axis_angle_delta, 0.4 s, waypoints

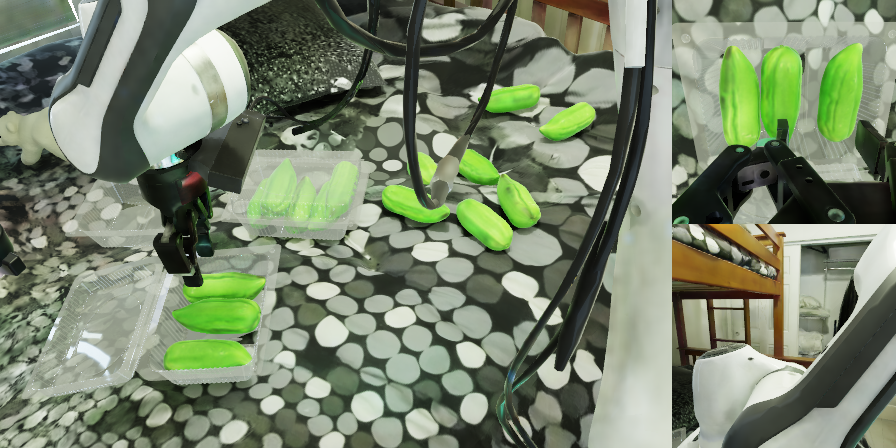R 273 475 165, -8 -2 -100, -99 -5 9, 53. Camera -250 176 724, 72 16 -67, 13 -99 -10

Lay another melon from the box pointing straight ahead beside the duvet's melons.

position: -3.7 0.6 -8.2; rotation: 0.00 0.99 -0.13 16.0; gripper: 5.3
